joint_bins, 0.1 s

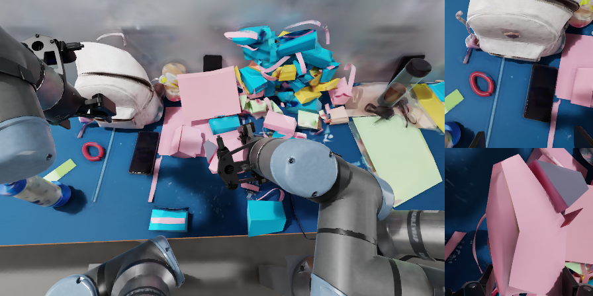R joints -18 -54 -143 -55 64 -40, 330 -78 196, 50 13 -86, 82 26 52, 66. L joints -65 -59 -123 -74 86 15, 370 285 283, 26 4 -97, 15 -99 0, 88. Camera 69 5 743, 44 -4 -90, -4 -100 3

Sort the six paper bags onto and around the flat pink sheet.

128 128 128 128 128 128 194 128 128 128 128 128 128 255
